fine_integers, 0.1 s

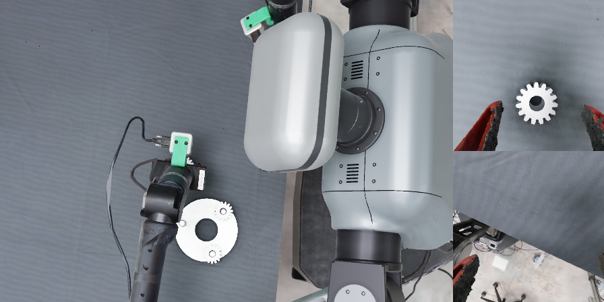R 111 -288 72, -12 18 -98, 37 -91 -21, 92. L 308 24 60, -3 -43 -90, -100 6 0, 64. Camera 202 187 1257, 1 -17 -99, -100 -9 0
11056,-28791,7185,-28862,-5683,1288,9194,30752,2375,5955,19152,-20243,4243,6380

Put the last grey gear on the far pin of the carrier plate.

11055,-28791,7185,-28862,-5683,1288,9186,30965,1895,6069,19181,-20337,4206,6494
